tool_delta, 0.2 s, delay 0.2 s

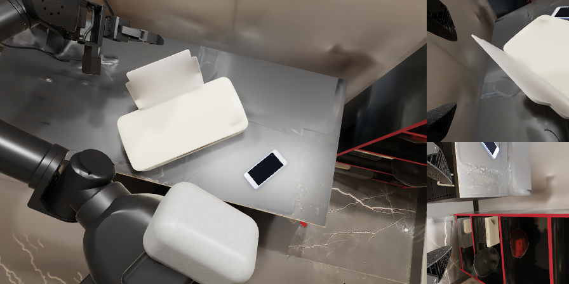R 415 894 -228, 30 59 75, 93 -2 -36, 92. L -177 808 484, 62 76 18, -75 52 41, 92. Camera 1102, 0 98 21, 100 0 0

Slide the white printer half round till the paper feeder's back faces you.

L507447542511512550499
